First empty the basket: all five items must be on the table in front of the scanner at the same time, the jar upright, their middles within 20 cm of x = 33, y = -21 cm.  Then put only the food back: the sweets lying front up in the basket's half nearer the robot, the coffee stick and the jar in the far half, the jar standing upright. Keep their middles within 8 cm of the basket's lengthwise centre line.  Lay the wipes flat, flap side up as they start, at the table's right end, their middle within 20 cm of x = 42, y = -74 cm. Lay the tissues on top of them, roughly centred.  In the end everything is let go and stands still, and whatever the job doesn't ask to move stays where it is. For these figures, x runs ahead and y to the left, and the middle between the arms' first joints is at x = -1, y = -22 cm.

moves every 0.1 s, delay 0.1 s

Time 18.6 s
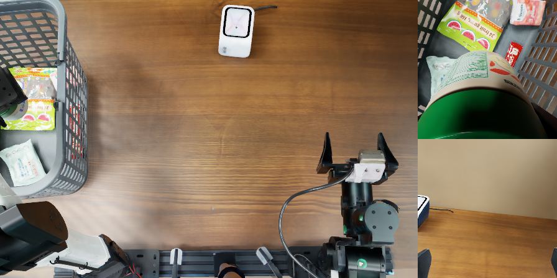C573 R574674307508502600598480492102 L397655316487595528589499546067

L534443518518510506500
L541448519517511505500
L543464517512510503500
L541478516508508501500
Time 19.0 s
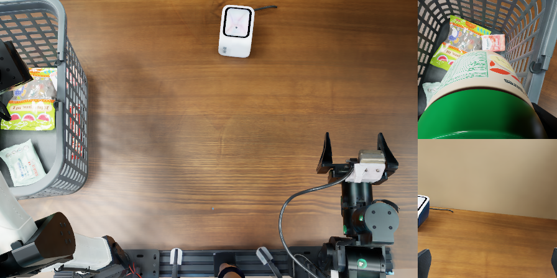C573 R574674307508502600598480492102 L411632322484585551595498532067

L538488516504507500500
L526495513502504499500
L526502514500503499500
L529511517497504499500
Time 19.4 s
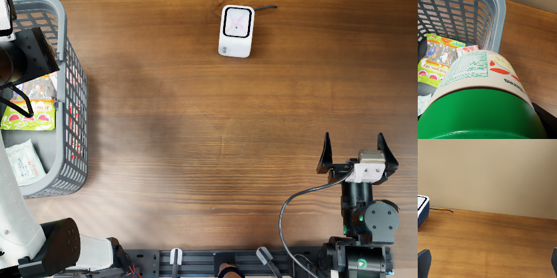C573 R574674307508502600598480492102 L422627324488582556597497524067

L537514520496506499500
L526514518496504499500
L523522520493503499500
L524529521491503499500
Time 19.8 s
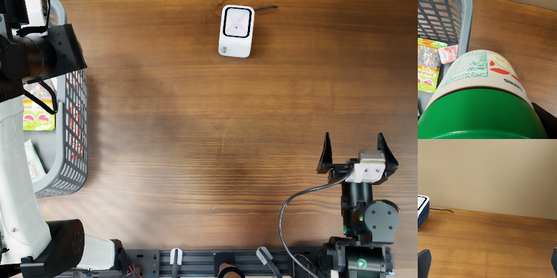C573 R574674307508502600598480492102 L433628327493582556599496517067

L531534523490504499500
L524531519491503499500
L520537518489502499500
L519543519487502500500
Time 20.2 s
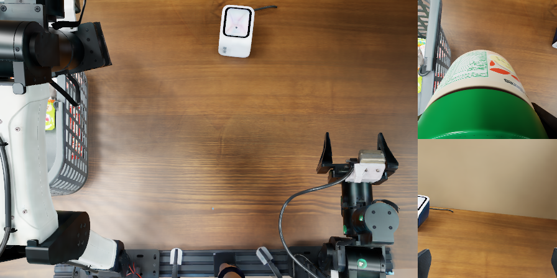C573 R574674307508502600598480492102 L442633331497585552599496511067

L524551521485504500500
L519546519487503500500
L518547517487503500500
L518548515487502500500
